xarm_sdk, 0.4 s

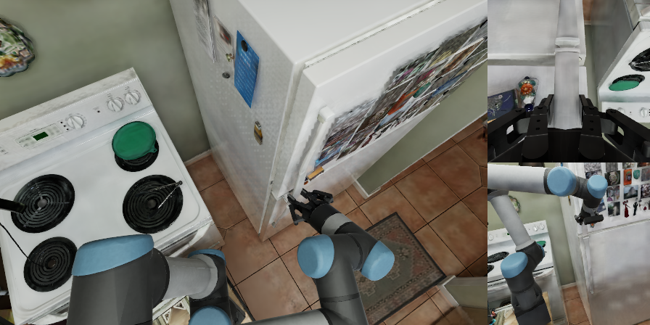R 428 49 304, 23 76 -61, -96 29 0, 30. Camera 152 13 1058, 30 28 -91, 67 -74 0
arm.set_servo_cartesian([428.1, 49.2, 303.7, -179.9, 52.2, -107.0])
arm.set_gripper_position(298)

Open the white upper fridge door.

arm.set_servo_cartesian([428.5, 47.5, 303.7, -179.9, 52.3, -106.7])
arm.set_gripper_position(234)
